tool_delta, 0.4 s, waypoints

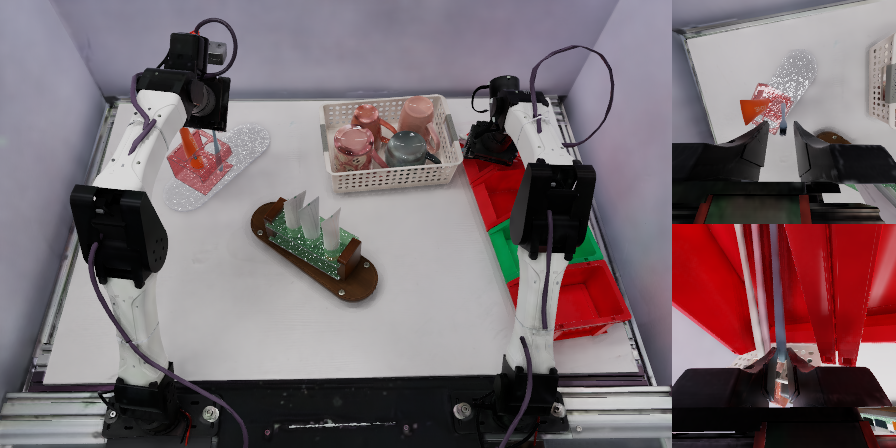R 301 890 725, 6 95 31, -27 31 -91, 12. L -255 766 698, -2 78 62, 99 9 -7, 42. Camera 946, 0 86 52, 100 0 0

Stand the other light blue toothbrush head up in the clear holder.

R497487461501483503488 L528513435493509496501
